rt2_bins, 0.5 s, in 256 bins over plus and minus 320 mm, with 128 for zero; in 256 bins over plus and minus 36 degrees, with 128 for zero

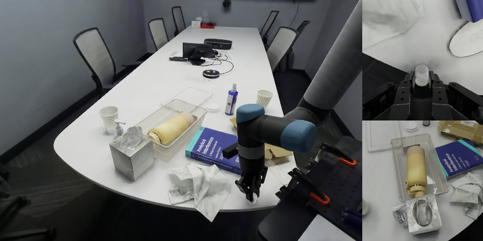R 287 134 39, -31 2 -95, -9 -100 1, 23. Camera 143 571 602, 63 -53 -57, -63 -78 2

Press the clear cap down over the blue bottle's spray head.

0 133 128 142 128 128 128 255
